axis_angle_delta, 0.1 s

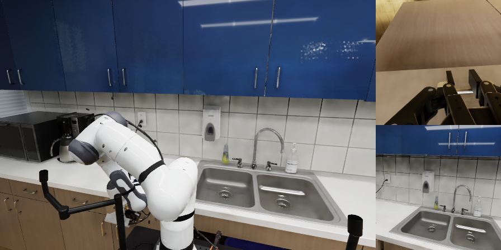R 307 375 60, 37 -1 -93, 1 100 -1, 26. Camera -513 -185 878, 93 27 -25, 27 -96 0

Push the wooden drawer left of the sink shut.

position: 2.9 0.9 -0.5; rotation: 0.19 -0.70 0.68 2.2; gripper: 2.5
